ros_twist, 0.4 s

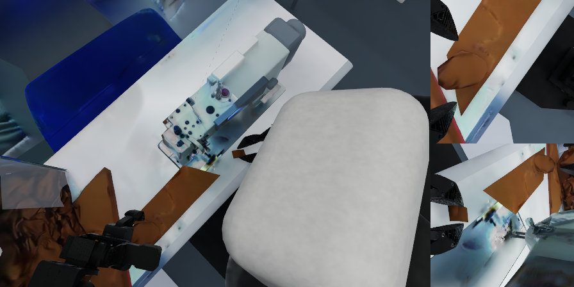R 206 -111 46, 45 63 -64, 81 -58 0, 26. L 244 286 80, -12 -8 -99, -56 83 0, 92. Camera 161 56 872, 15 -15 -98, -71 -70 0

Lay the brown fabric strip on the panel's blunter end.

right_twist: {linear: {x: 0.047, y: 0.250, z: -0.007}, angular: {x: 0.03, y: -0.03, z: 0.05}}
right_gripper: {position: 0.020}
left_twist: {linear: {x: 0.000, y: 0.000, z: 0.000}, angular: {x: 0.00, y: 0.00, z: 0.00}}
left_gripper: {position: 0.092}
